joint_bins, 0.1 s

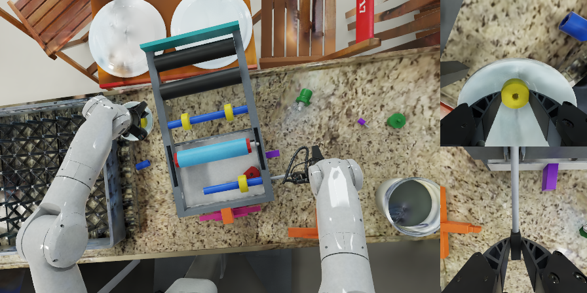R joints -128 61 83 -94 52 -12 45, 407 -373 92, 0 0 -100, 98 20 0, 16. L joints 160 85 -104 -54 -50 -26 -52, 554 197 28, 3 4 -100, -73 68 1, 52. Camera 476 -204 1101, 0 12 -99, 1 -99 -12

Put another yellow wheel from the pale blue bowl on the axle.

128 128 128 128 128 128 128 0 124 127 127 126 127 127 125 30
